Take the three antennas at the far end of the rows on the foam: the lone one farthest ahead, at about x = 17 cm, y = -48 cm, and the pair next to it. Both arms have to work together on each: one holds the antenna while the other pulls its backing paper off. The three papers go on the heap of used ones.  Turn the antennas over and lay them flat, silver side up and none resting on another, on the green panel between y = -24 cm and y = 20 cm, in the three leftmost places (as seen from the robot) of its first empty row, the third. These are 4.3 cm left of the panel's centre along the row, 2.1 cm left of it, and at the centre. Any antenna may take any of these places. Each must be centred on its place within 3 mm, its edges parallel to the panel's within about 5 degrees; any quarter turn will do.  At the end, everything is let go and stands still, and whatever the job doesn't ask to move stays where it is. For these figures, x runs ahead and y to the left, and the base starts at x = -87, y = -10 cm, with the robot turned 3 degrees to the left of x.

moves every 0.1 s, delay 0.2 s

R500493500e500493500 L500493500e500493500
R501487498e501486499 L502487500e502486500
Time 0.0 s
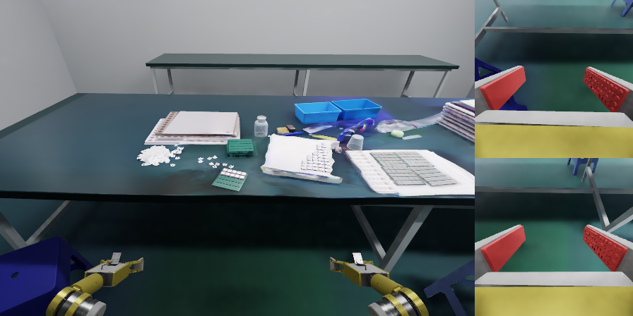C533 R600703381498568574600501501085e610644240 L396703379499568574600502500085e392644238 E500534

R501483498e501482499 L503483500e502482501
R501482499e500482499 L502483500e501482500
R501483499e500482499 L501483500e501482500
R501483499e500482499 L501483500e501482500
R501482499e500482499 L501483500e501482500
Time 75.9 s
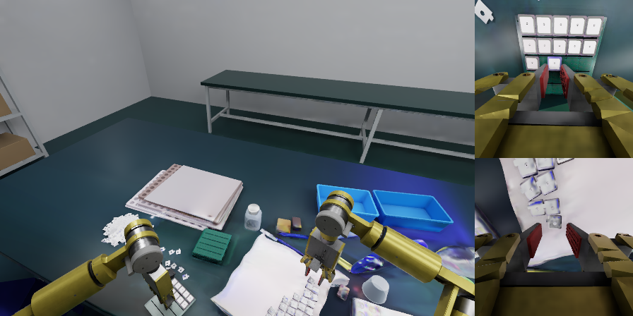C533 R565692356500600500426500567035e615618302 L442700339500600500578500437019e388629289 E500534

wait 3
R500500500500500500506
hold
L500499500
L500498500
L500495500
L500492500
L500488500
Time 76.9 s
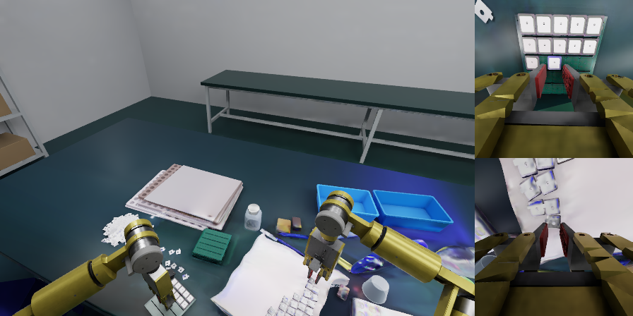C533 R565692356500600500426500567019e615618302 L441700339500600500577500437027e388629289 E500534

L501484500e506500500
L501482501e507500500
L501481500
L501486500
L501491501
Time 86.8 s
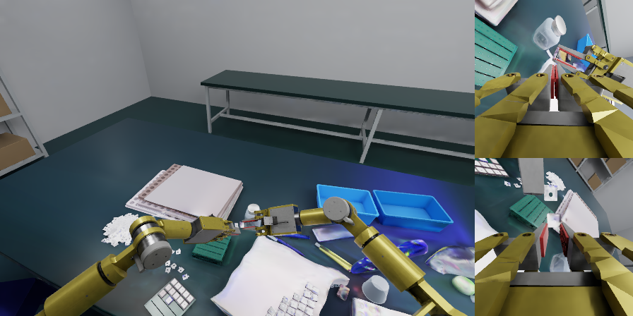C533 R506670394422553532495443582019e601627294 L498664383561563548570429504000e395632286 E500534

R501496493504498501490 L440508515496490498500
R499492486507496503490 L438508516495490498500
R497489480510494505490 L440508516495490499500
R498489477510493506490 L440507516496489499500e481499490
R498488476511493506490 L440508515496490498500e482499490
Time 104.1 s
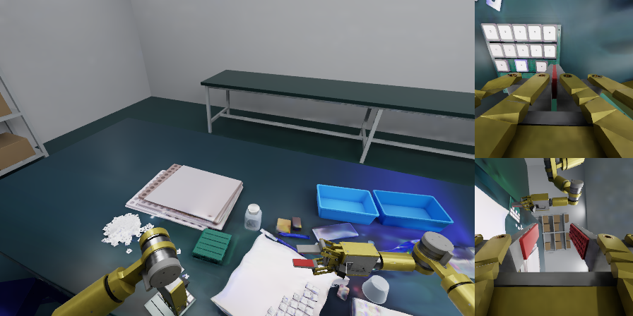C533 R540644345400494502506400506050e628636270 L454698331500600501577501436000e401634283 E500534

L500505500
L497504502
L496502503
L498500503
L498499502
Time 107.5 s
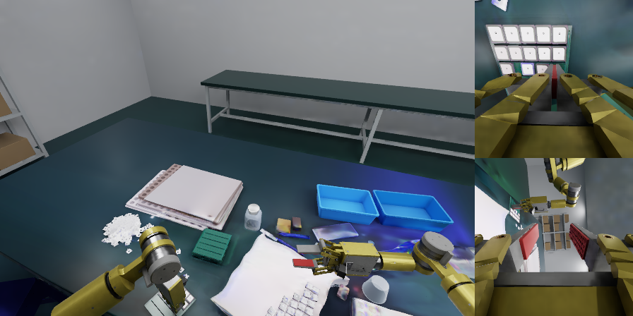C533 R540644345400494502506400506050e628636270 L451700334499600501577501436000e400634284 E500534

L498500501
L498500502
L498500502
L499499501
L500500500
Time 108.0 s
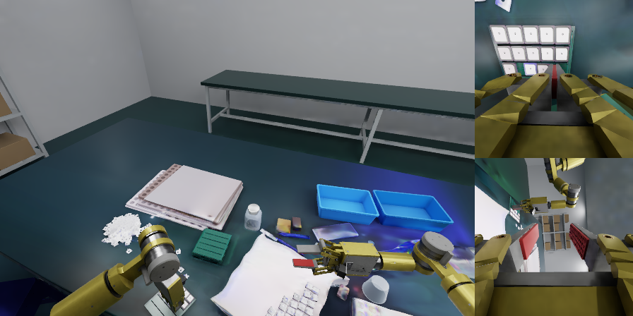C533 R540644345400494502506400506050e628636270 L451700335499600501577501436000e400634284 E500534

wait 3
L499499500
L499499501
L499499502
L498499501
L498499501
L498499502
L498499501
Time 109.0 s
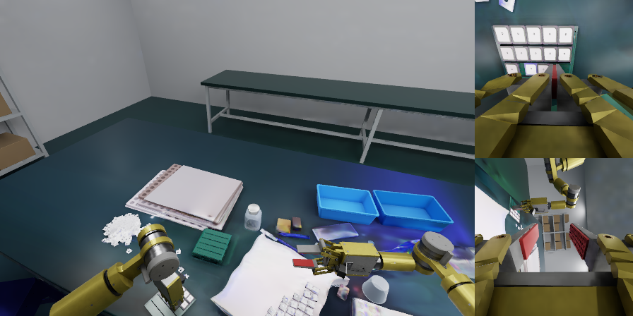C533 R540644345400494502506400506050e628636270 L450700336499600501577501436000e399633284 E500534

L498499501
L498500501
L498500502
L498499502
L498499501
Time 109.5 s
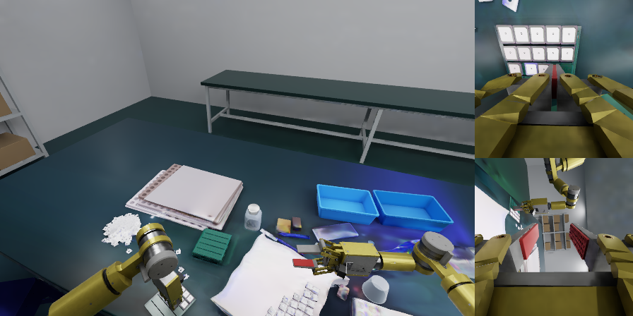C533 R540644345400494502506400506050e628636270 L449700336499600501577501436000e399633285 E500534

L498499501
L498500501
hold
hold
hold
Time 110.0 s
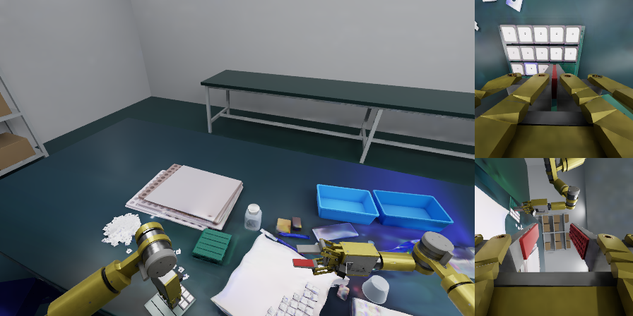C533 R540644345400494502506400506050e628636270 L448700337499600501577501436000e398633285 E500534

hold
hold
hold
L500500500
L499500501
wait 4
L501500499
L503500498
L505499496
L506497495
L506492494
L505487494
L501480494
L497474492
L494473491500500500529
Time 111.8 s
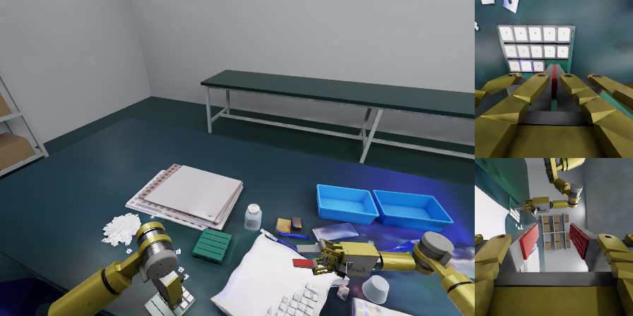C533 R540644345400494502506400506050e628636270 L449696334499600501577501436000e399633285 E500534

L493473491500500500529
L495480494500500500525
L497487497501500499507
L499494499
hold
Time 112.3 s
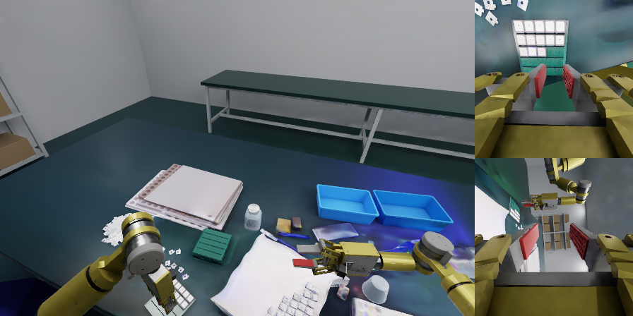C533 R540644345400494502506400506050e628636270 L447684330499600501577501436028e400633286 E500534

hold
hold
hold
hold
hold
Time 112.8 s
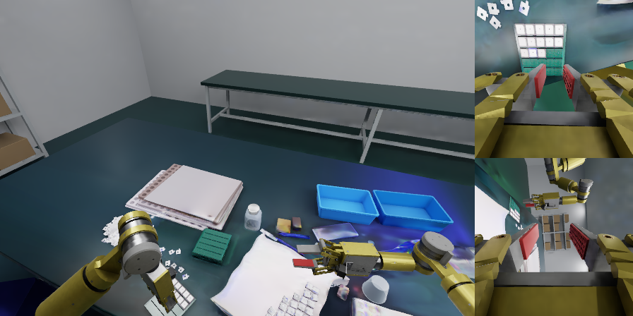C533 R540644345400494502506400506050e628636270 L447682330500600502577501436028e400633286 E500534

hold
hold
hold
hold
hold
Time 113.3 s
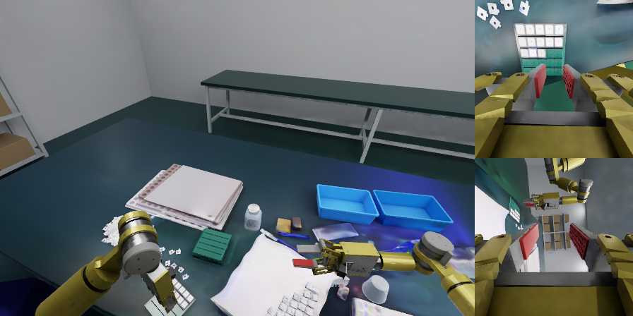C533 R540644345400494502506400506050e628636270 L447682330500600502577501436028e400633286 E500534

hold
hold
hold
hold
hold
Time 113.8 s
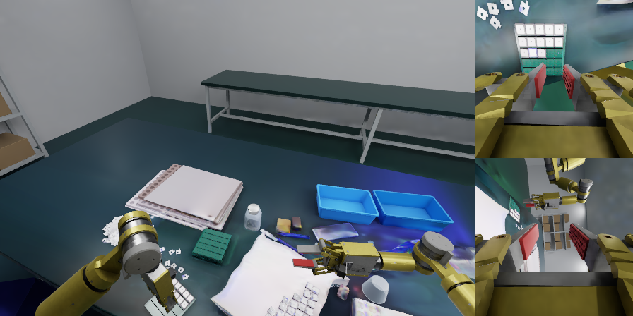C533 R540644345400494502506400506050e628636270 L447682330500600502577501436028e400633286 E500534

done
